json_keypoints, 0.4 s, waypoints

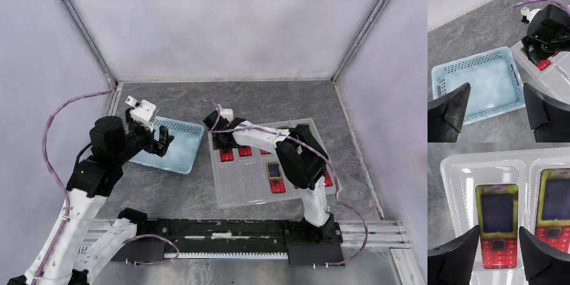R 349 -3 34, 52 1 -86, 7 -100 3, 56. L 255 207 289, 82 -44 -36, -49 -87 -8, 80. Camera -111 18 857, 50 3 -87, 1 -100 -3
{"right": {"points": [287.2, -4.9, 136.2, 346.7, 34.3, 32.6, 351.8, -41.1, 34.5]}, "left": {"points": [155.8, 259.1, 332.5, 229.7, 163.3, 284.7, 279.3, 250.1, 292.8]}}

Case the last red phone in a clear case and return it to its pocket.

{"right": {"points": [278.3, -3.6, 168.1, 335.9, 22.9, 63.5, 338.6, -24.7, 63.8]}, "left": {"points": [155.8, 259.1, 332.6, 229.6, 163.1, 284.8, 279.5, 250.3, 292.9]}}
